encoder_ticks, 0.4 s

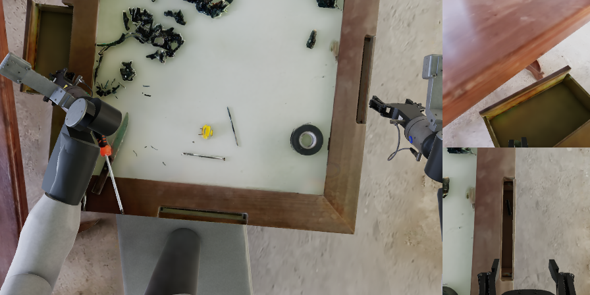R joints -5 78 -8 -83 87 49 -9, 424 -552 97, 42 -8 -91, -19 -98 0, 70. L joints -31 1 31 -61 -60 8 79, 550 228 32, 43 54 -72, 78 -62 0, 10. Camera 379 -132 965, -3 -3 -100, -9 -100 3
1989,2937,1953,1102,3039,2609,1946,70,1700,2054,2402,1355,1363,2134,2945,10

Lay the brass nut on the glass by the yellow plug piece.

1989,2937,1953,1102,3039,2609,1946,70,1756,1960,2331,1293,1493,2208,2953,0
